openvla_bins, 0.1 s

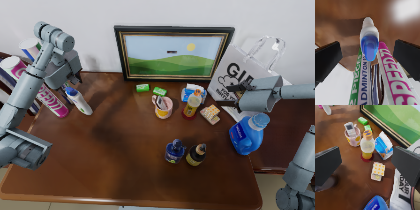R 283 -39 626, -55 0 83, 64 -64 42, 88. L -405 -85 708, -23 43 87, -47 74 -49, 88. Base. Head 0 57. Camera 784, 1 -54 -84

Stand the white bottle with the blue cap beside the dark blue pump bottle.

128 128 128 128 128 128 255 127 128 128 128 128 128 255 128 128 128 128 128
